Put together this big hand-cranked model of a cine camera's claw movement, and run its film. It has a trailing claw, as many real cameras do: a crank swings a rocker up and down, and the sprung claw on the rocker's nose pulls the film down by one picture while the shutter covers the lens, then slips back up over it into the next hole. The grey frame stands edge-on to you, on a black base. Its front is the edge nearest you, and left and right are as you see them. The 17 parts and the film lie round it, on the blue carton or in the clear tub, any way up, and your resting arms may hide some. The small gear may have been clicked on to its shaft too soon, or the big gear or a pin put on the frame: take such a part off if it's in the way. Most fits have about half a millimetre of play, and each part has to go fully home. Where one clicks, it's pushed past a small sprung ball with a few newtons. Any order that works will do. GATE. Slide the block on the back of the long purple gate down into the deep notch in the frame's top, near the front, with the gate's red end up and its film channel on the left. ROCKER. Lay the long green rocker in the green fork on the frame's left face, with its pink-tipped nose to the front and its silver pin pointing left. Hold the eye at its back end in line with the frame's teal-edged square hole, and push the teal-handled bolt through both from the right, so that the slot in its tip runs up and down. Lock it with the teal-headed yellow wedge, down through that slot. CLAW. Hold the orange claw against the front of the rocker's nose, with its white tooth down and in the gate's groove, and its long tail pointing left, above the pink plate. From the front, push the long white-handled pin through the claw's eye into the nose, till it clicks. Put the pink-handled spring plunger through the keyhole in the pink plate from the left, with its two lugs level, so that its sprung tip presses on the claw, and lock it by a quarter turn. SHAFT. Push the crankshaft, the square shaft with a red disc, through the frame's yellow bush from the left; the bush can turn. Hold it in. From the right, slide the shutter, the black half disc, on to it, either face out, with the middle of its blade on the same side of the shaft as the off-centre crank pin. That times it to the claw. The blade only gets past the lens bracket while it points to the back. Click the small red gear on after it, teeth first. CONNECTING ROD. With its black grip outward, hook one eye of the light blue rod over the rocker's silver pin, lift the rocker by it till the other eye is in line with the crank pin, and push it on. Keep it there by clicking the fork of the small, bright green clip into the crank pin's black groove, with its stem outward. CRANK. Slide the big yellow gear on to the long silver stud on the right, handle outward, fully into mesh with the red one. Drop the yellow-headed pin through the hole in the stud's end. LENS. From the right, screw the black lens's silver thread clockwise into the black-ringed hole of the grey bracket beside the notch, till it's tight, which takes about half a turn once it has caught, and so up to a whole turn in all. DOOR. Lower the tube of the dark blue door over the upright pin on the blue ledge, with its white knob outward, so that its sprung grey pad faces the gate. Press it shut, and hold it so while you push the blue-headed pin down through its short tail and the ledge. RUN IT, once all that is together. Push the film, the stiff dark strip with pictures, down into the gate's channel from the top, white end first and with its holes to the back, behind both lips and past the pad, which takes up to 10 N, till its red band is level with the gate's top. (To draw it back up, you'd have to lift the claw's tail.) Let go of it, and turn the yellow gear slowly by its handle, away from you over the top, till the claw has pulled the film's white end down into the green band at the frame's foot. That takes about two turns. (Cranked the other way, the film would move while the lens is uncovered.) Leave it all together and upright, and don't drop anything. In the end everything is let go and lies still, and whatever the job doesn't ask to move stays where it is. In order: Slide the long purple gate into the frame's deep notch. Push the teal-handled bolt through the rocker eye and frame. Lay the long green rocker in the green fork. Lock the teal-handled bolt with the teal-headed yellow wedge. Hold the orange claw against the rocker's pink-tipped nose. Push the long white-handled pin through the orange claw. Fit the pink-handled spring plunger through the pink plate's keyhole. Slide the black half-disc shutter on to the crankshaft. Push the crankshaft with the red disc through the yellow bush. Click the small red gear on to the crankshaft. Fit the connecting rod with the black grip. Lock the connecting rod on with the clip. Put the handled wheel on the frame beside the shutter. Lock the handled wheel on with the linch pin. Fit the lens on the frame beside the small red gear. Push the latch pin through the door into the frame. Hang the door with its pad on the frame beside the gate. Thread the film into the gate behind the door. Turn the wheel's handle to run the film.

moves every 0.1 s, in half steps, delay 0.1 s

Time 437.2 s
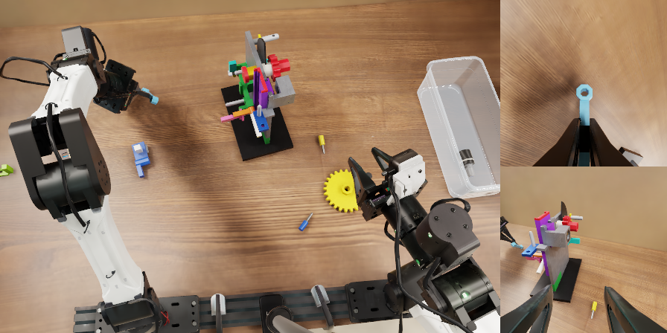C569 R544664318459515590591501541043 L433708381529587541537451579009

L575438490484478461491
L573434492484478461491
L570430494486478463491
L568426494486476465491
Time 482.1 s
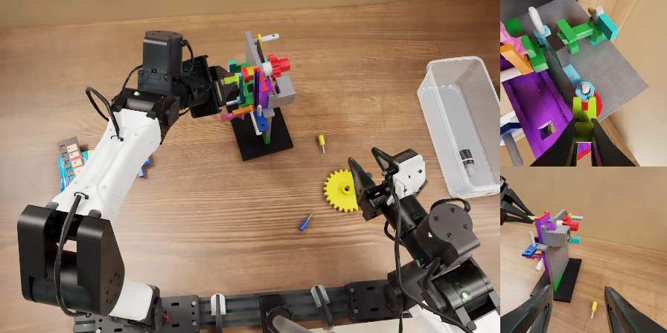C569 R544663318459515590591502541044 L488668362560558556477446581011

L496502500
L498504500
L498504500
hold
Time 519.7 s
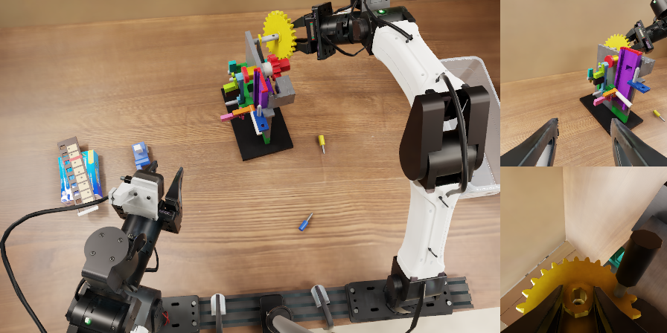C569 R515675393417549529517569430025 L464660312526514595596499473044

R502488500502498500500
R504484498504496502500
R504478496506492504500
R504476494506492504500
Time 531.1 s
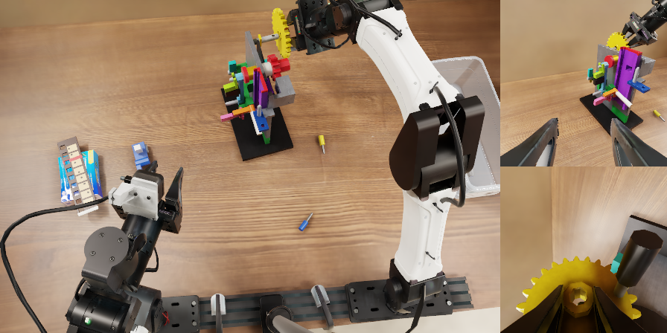C569 R516673394449575542522558422025 L464660312526514595596499473044

R498504494
R498504494
R498504494
R496504494
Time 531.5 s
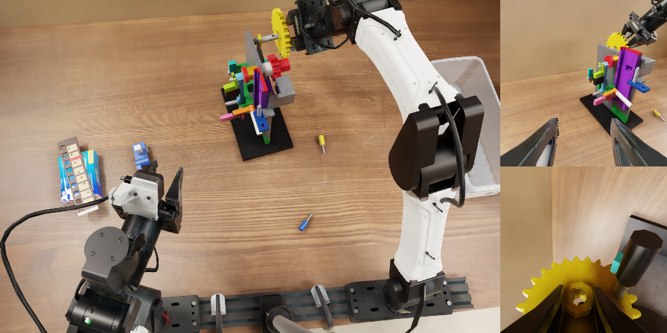C569 R516673394449575542521558422025 L464660312526514595596499473044

R496504494
R496500492
R496496494
R494492496
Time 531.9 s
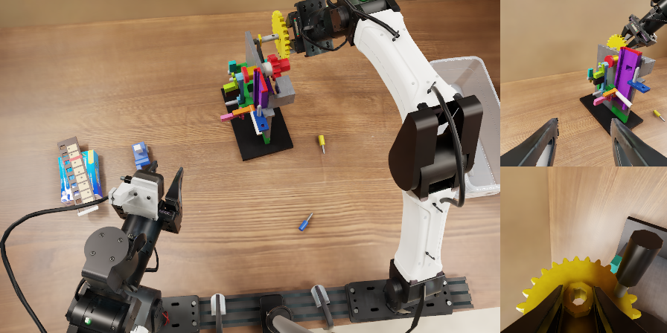C569 R516675393450576542521557421025 L464660312526514595596499473044

R494490496
R494490496
R494490496
R496490496
R496490496
R496490496
R496490496
R496490496
R496490496
R496490498
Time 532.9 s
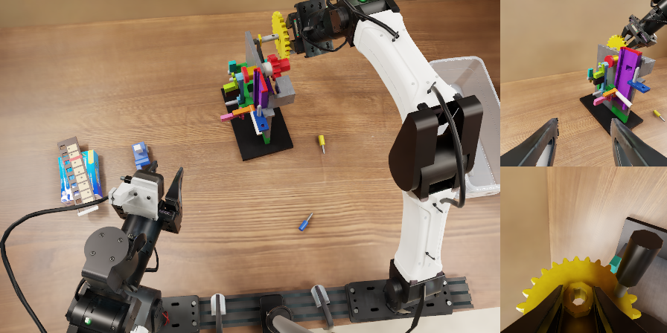C569 R516675393450576542521557421025 L464660312526514595596499473044

R496492498
R496494498
R496494498
R496494498
R496496498
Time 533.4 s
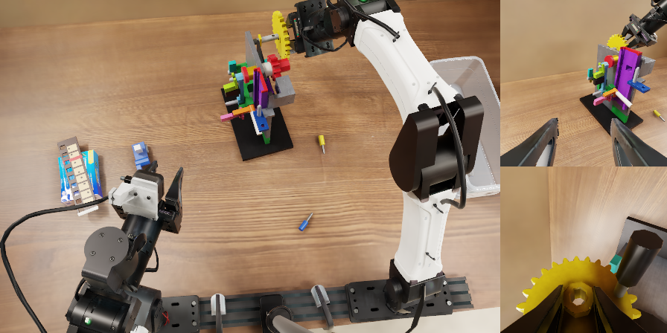C569 R516675393450576542521558421025 L464660312526514595596499473044

R496496500
R496498500
R496498500
R496498500
R496498500
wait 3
R506502502500500502490
R514504505500502500490
R512506505
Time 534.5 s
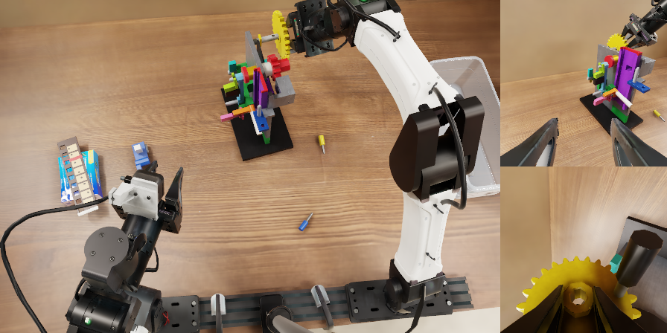C569 R516674393450576542521558421025 L464660312526514595596499473044

R512504505
R518504505
R524502507
R528498507500500502490
R534496510
R529498512500502498490
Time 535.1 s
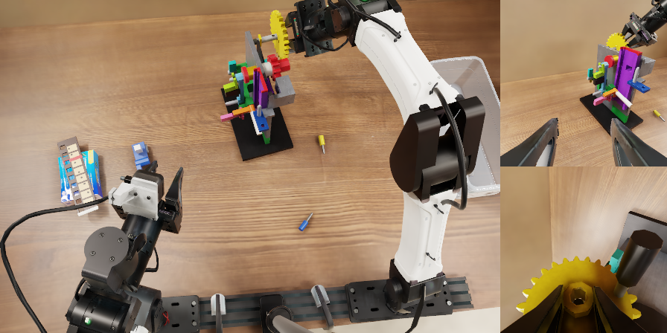C569 R515674393448575541522558422025 L464660312526514595596499473044

R520498507
R520496507
R520498509
R520498509
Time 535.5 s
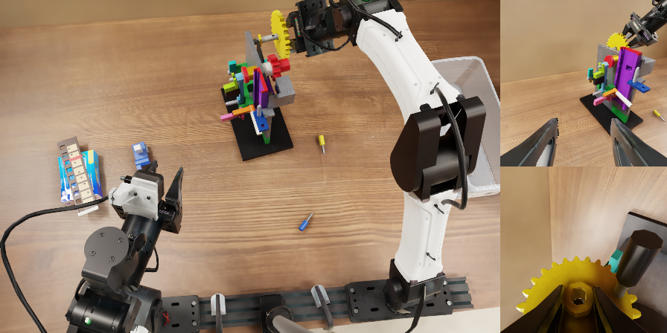C569 R516674393448575541522558421025 L464660312526514595596499473044

R518498509
R516498509
R516498509
R516498509
R514498509
R514498507
R512498507
R512498507
R512498507
R512498507
R512498507
R510498507
R510498507
R508500506
R506502506
R506506506
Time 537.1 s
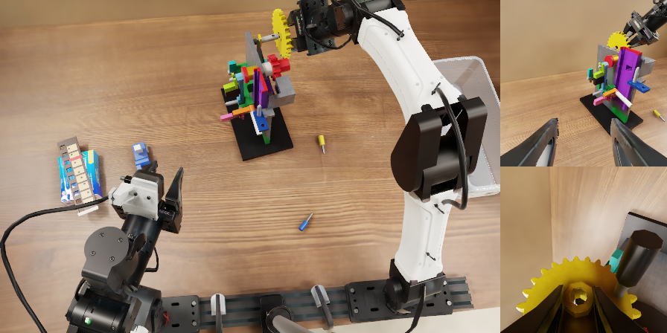C569 R516673393448575541521558421025 L464660312526514595596499473044

R506506506
R506506504
R504506504
R504506504
R502506502
R502506502
R502506502
R504506502
R502506502
R502506502
R502506500
R502506500
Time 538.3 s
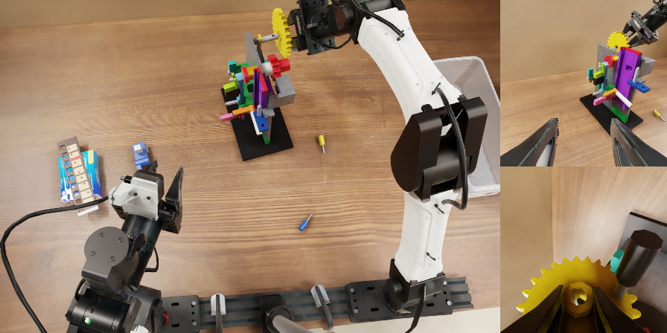C569 R516672393448575541521558422025 L464660312526514595596499473044

R502506500
R502506500
R502506500
R500508500500500498504
R496510500
R496512498
R496512496
R496514494
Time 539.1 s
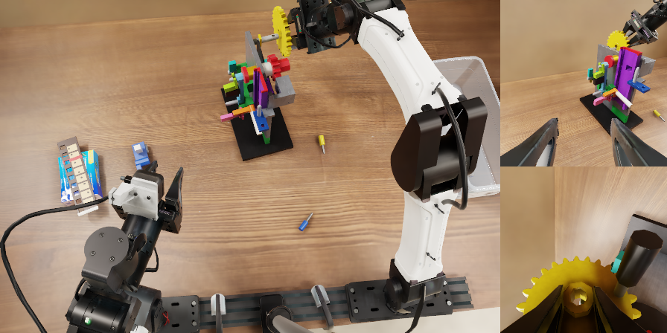C569 R517672394448574543521560423025 L464660312526514595596499473044

R494514494
R492514494
R490514491
R490514491
R488514491
R489514489
R489514489
R489514489
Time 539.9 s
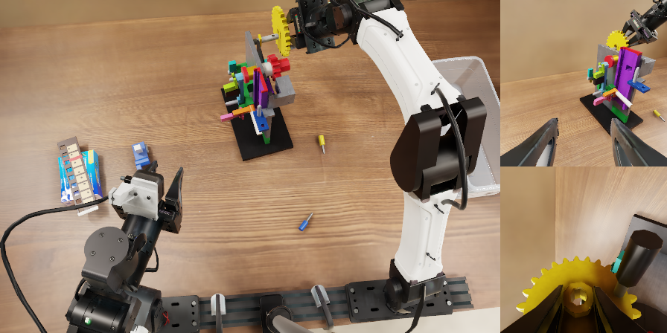C569 R516672394449574543521560423025 L464660312526514595596499473044

R489514489494500500500
R491514489494500500500
R491514489494500500500
R491512489494500502500
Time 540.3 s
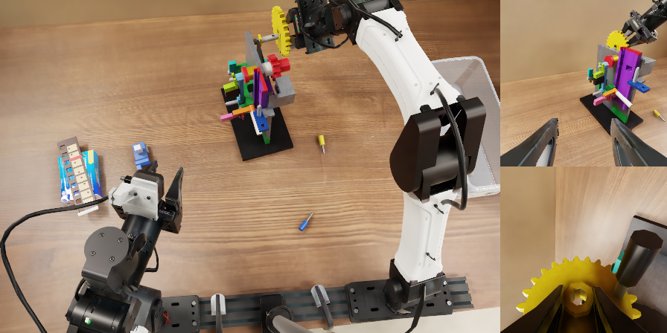C569 R516672394449574544522560423025 L464660312526514595596499473044

R491514489494498502500
R491512489494498502500
R490512491494498502500
R490510491
R492512492
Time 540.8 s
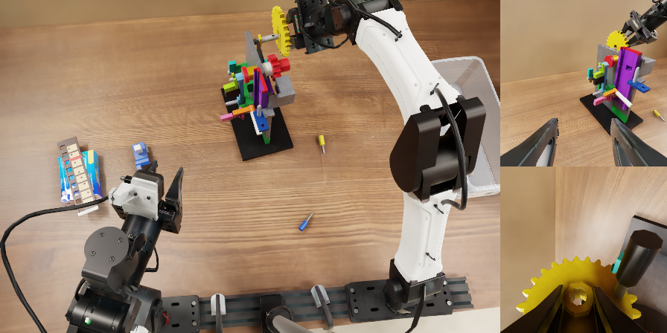C569 R516672394449574544521560423025 L464660312526514595596499473044

R492510492
R492510494
R492504496
R492504496
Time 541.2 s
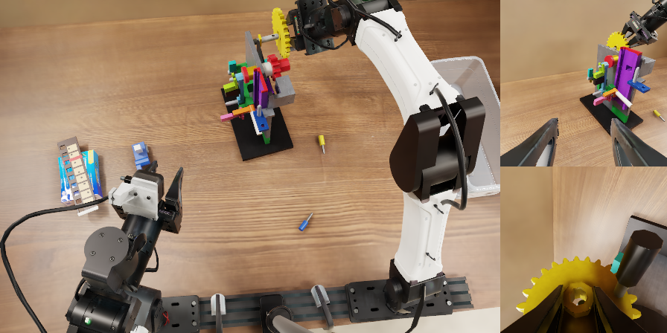C569 R516673393450575543521559422025 L464660312526514595596499473044

R492504496
hold
R508498504
R508498504
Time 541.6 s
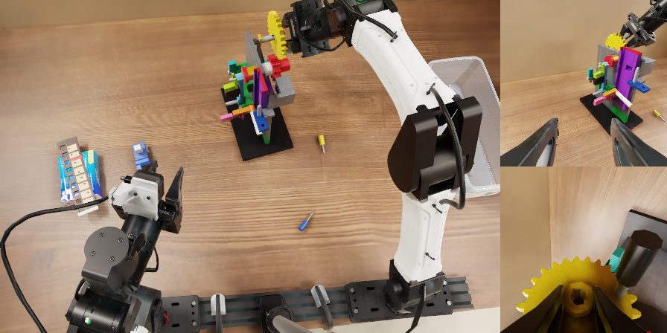C569 R514674392448575541522558422025 L464660312526514595596499473044

R508498504
R508498504
R508498504
R506498504
R504498502
R504498502
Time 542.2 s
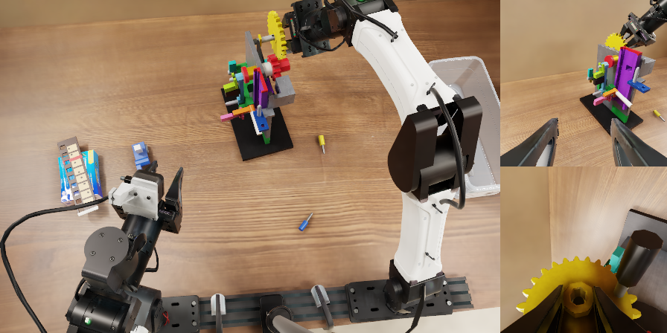C569 R514674392448575541522558422025 L464660312526514595596499473044

R504498502
hold
R496498500
R490500497
R492500500
R494500500
R492500500
R490500499
R490500497
R486500497
R484500497
R482500495
R480500495
R482500497
R482500497
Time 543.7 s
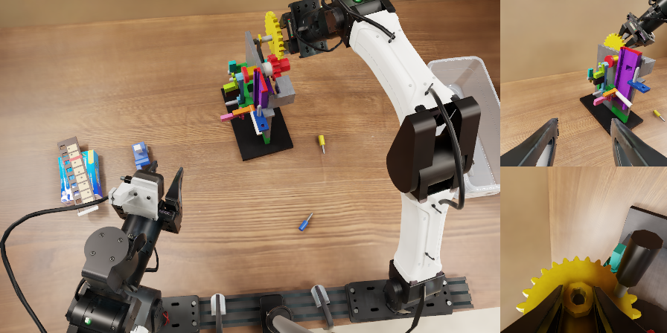C569 R512674392448575541522558422025 L464660312526514595596499473044

R484500497
R486500497
R488500499
R492500500
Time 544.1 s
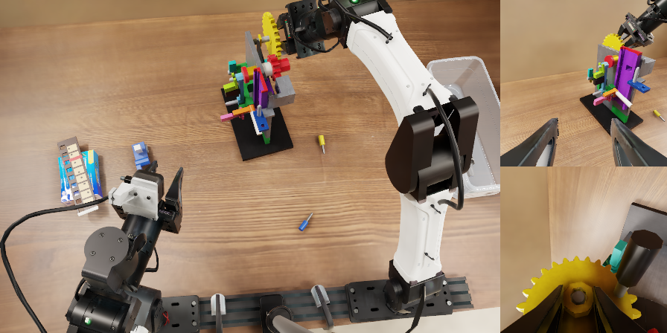C569 R511674392448575541522558421025 L464660312526514595596499473044

R492500500
R492500500
R492500500
R494500500
R500500500500500500500
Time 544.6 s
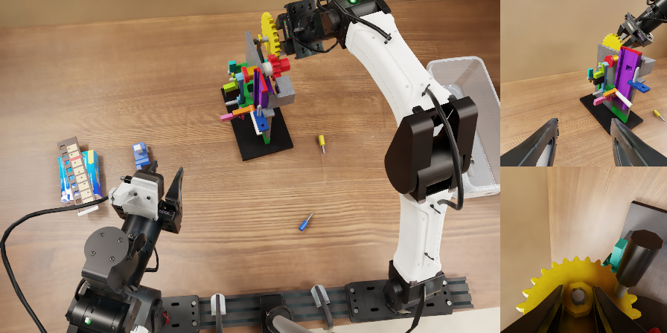C569 R511674391448575541521558421025 L464660312526514595596499473044

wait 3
R504498502500502498500
R506498504502504498500
R502498502
R496498500500502498500
R496498498
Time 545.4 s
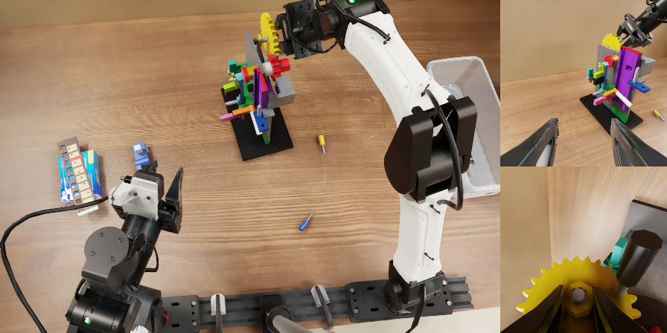C569 R510674391448575541521558421025 L464660312526514595596499473044

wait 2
R500496500
R500496502
R498496502
R498496502
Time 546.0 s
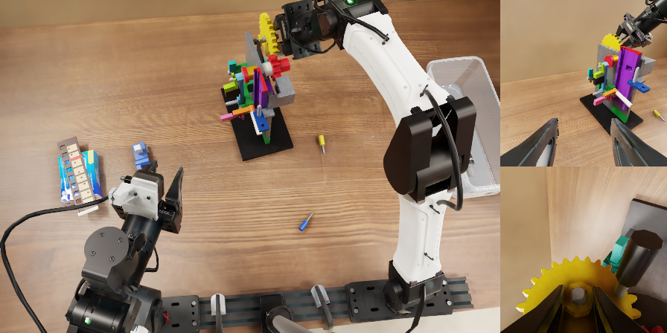C569 R509674391448575541521558421025 L464660312526514595596499473044

R498496504
R502498504502500500500
R502498504
R502500502
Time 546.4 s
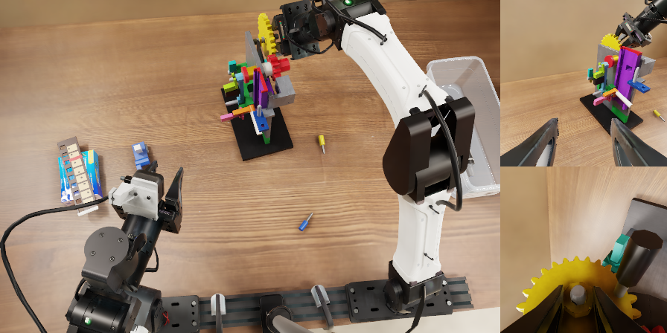C569 R508674391449575541522558421025 L464660312526514595596499473044

R502500500504500500500
R502498500
R500498498
R500496498500500500500
R498496500
R498496500
R498496502
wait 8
R498498500
R494498498
R494498498
R492498498
R492498498
R488498495
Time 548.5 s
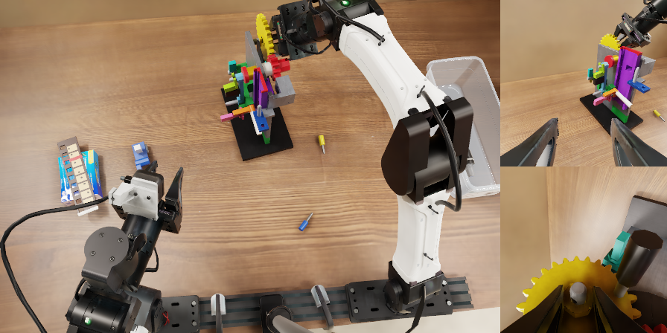C569 R508674391449575541522557421025 L464660312526514595596499473044

R490498495
R492498498
R494498498
R494498498
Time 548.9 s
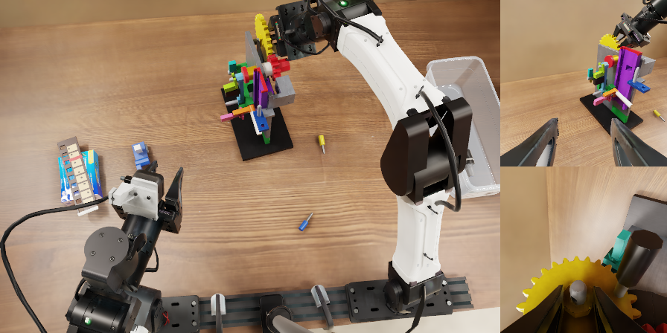C569 R507674390449576541521557421025 L464660312526514595596499473044

R494498498
R494498498
R494498498
R494498498
R494498498
R494498498
R498498498
R504498500
R504498500500500500514
R502498500500500500509
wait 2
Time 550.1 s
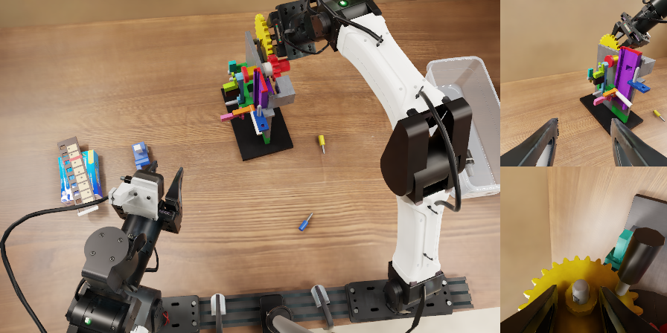C569 R507673391449575542521558421035 L464660312526514595596499473044

R504500498
R504500498
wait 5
R520490497
R536480496500502500500
R547464490502504500500
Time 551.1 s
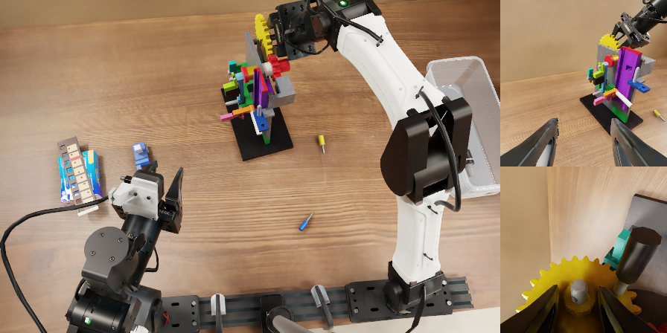C569 R508674390449576541521557421034 L464660312526514595596499473044

R555448487504504498500
R561422485511508491500
R565408485515510483500
R559434485517494479500
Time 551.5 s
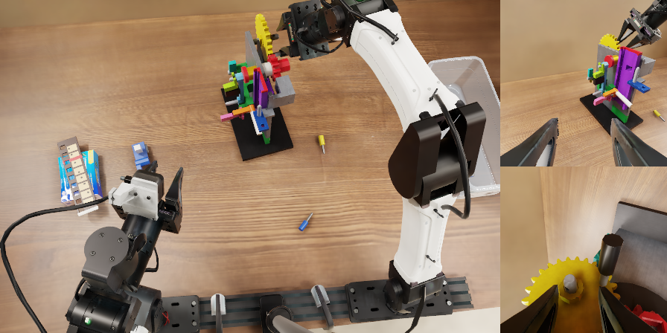C569 R515669386453579539521553418034 L464660312526514595596499473044

R557468483517478477500
R557506475511466475500
R552530469507458474500
R546544460503454474500
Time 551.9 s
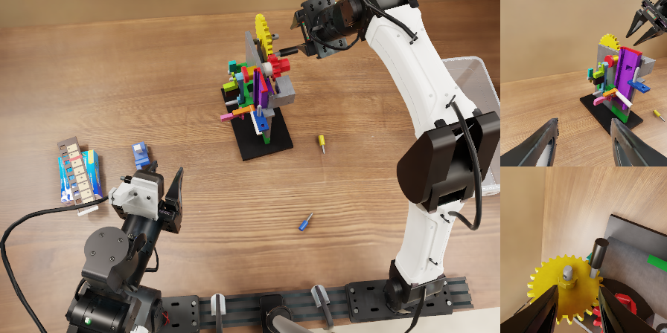C569 R522668383458583537537553424034 L464660312526514595596499473044

R540544458503452476500
R540540456503450478500
R540538456503450478500
R540536458503448480500
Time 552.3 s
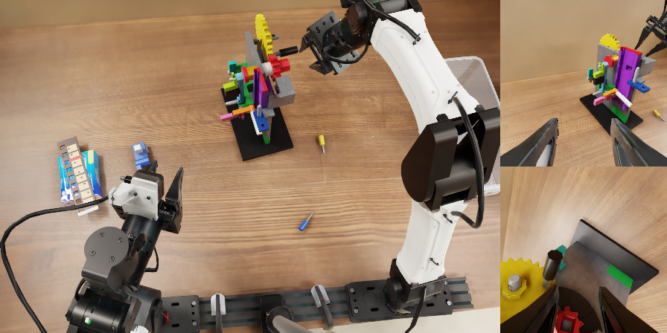C569 R527677377460588525559545433034 L464660312526514595596499473044

R540538458503448480500
R540542458503448480500
R540546456501450478500
R542546456501450478500
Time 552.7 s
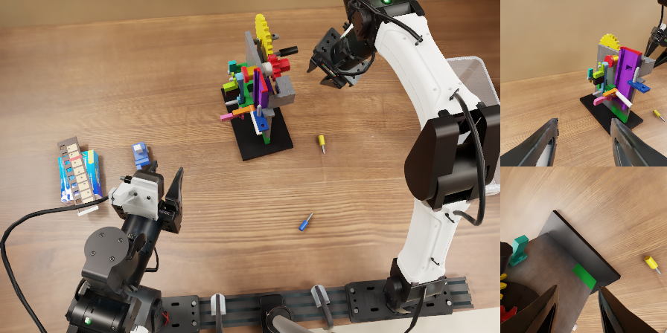C569 R532685370464592514578538450034 L464660312526514595596499473044

R544548456501450476500
R550550459501450476500
R552550457501450474500
R546552456501450474500
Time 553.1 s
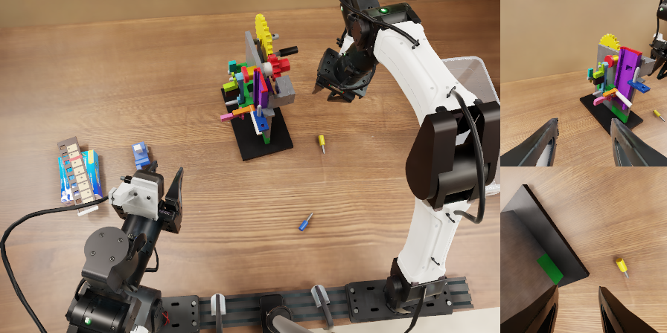C569 R536693364470595504591529470034 L464660312526514595596499473044

R538552456501450472500
R528552459502452470500
R522548469505458472500
R511540475505466474500
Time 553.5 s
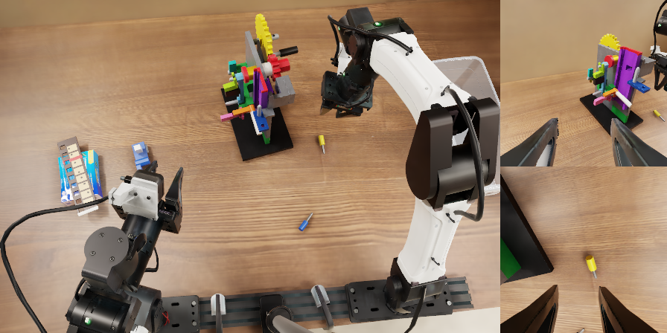C569 R540702357482598497598518491034 L464660312526514595596499473044

R507534478503474476500
R507528484505482480500
R507528488505486482500
R507526486503488484500
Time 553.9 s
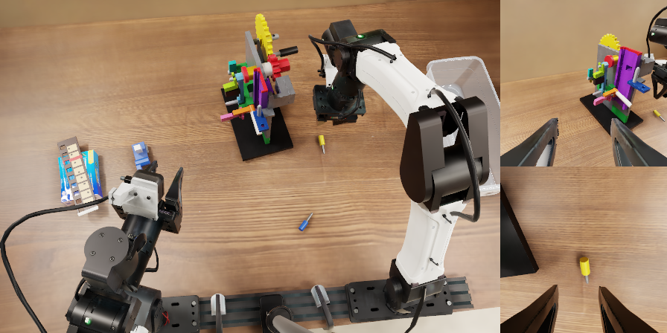C569 R539707355491600497600509502034 L464660312526514595596499473044

R507522488501490486500
R507524486501492486500
R507526486501492486500
R507528484499492486500
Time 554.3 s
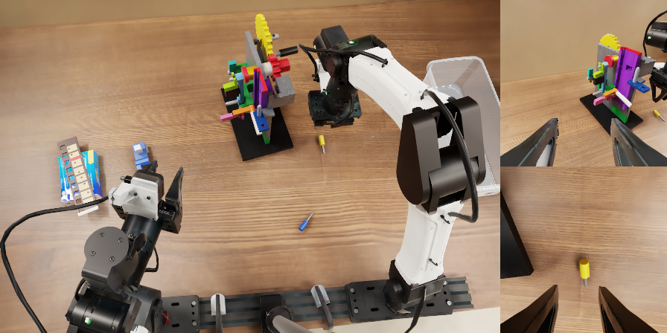C569 R538709354495600499600505507034 L464660312526514595596499473044

R509524488499494488500
R511520491499496490500
R513520491498498492500
R513520491496498494500
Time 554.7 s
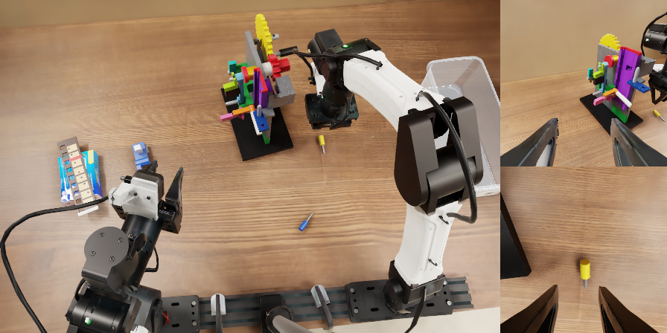C569 R538709354498600499600502509034 L464660312526514595596499473044

R511520491496498494500
R511518491496498494500
R508516492
R506512494
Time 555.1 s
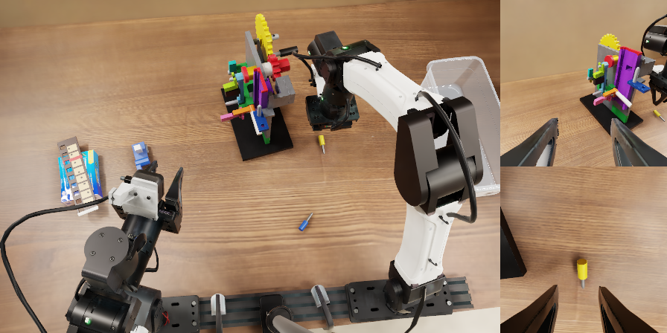C569 R539711353500600499600501509034 L464660312526514595596499473044

R502508496
R500504498
hold
hold
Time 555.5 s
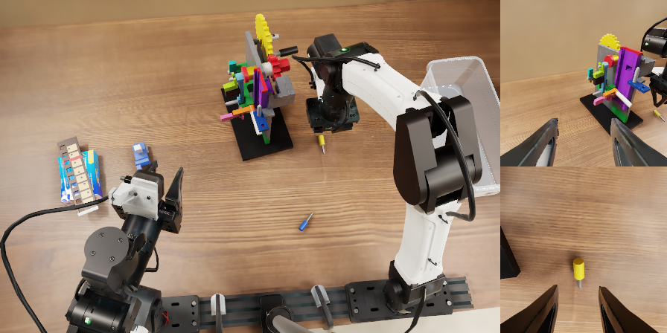C569 R539712353501600498600499509034 L464660312526514595596499473044

hold
R498518500502500502500
R498532502
R500536496500498502500
R500532494
R498524496
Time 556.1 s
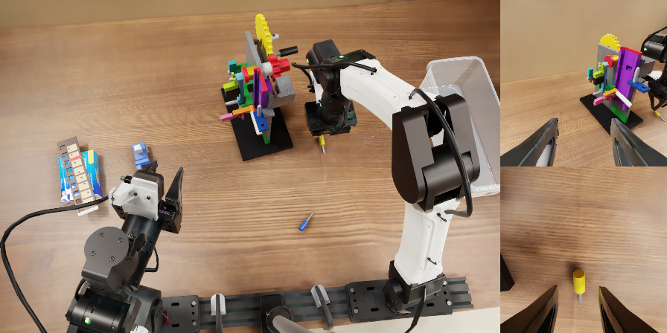C569 R539717353500600500599500510034 L464660312526514595596499473044

R498520496
R498514498
R498514496
R498514498
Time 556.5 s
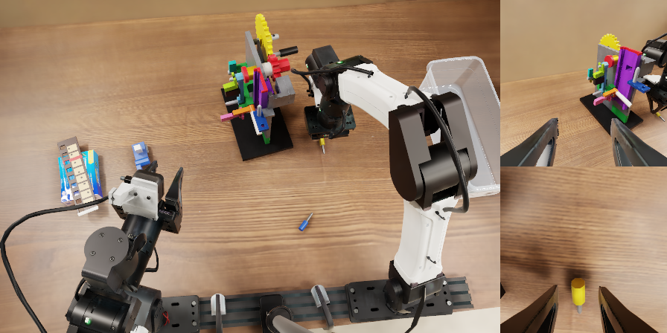C569 R539720353500600500599500510034 L464660312526514595596499473044

R498516498
R498516498
R498510498
R498504496
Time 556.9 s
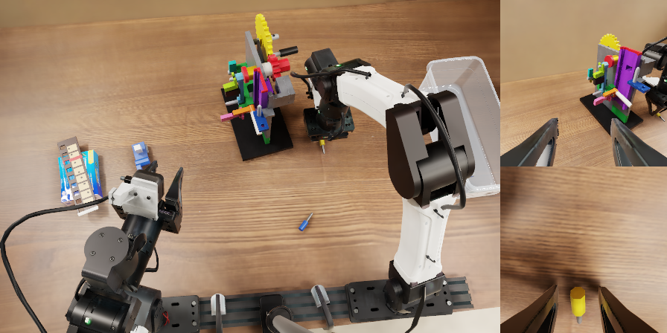C569 R539722353500600500599500510034 L464660312526514595596499473044

hold
hold
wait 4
R498502496498500500466
R498502496498500500466
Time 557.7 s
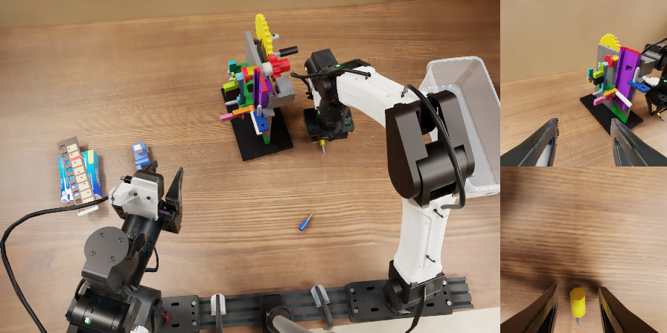C569 R539722353501600500599499510011 L464660312526514595596499473044

R498500498500500502489
R498500498500500502491
R498500496498500502491
R498502496498500502491
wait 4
R502484500500502500491
R506466502
R504438506504500504491
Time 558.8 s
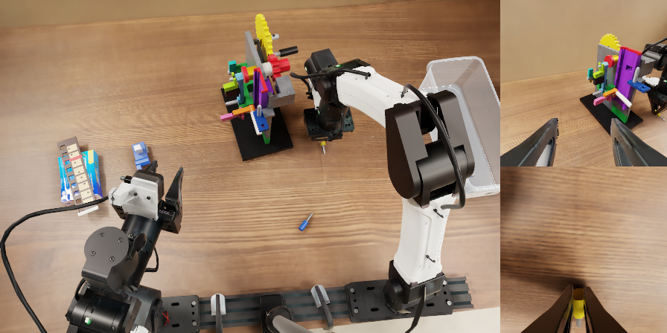C569 R539722352501600498599499511010 L464660312526514595596499473044

R499410518510498507491
R490380540525490517491
R483358557539484526491
R483350557542478530491
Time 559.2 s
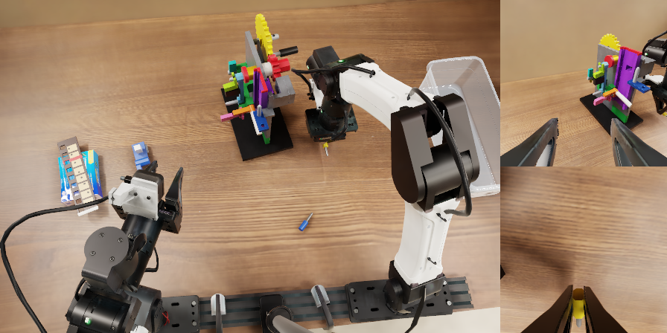C569 R539713351497600499599503515010 L464660312526514595596499473044

R485354553542476532491
R485358549540472532491
R484358543540470532491
R484354543540470532491
